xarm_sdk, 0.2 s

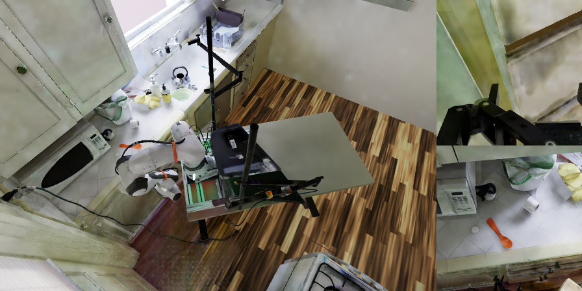R 274 -184 -266, 39 -84 -39, -92 -33 -21, 88. Camera -42 619 1294, -10 -52 -85, -98 19 0
arm.set_servo_cartesian([273.7, -183.7, -266.3, -151.7, -63.9, -95.9])
arm.set_gripper_position(850)

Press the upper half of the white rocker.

arm.set_servo_cartesian([272.9, -206.5, -268.8, -154.0, -64.9, -94.4])
